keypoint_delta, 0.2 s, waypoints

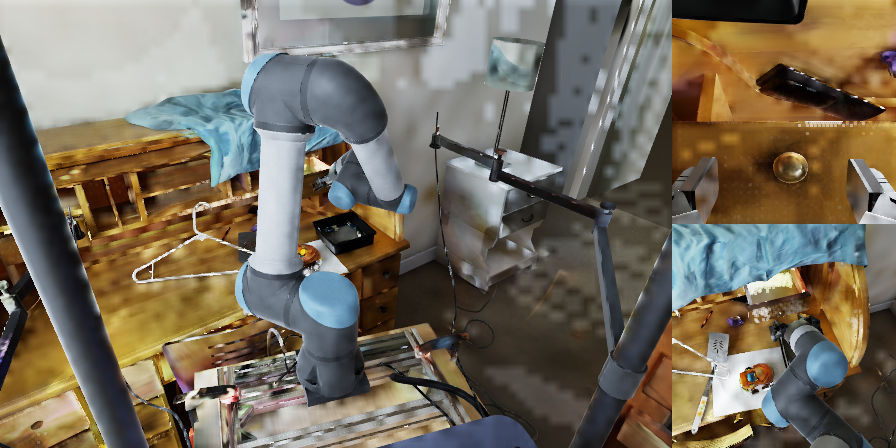R -33 596 1242, -43 65 63, -83 -1 -55, 65. Camera 816, 0 51 86, 100 0 0

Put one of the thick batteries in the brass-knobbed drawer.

R499548557531553445533547459
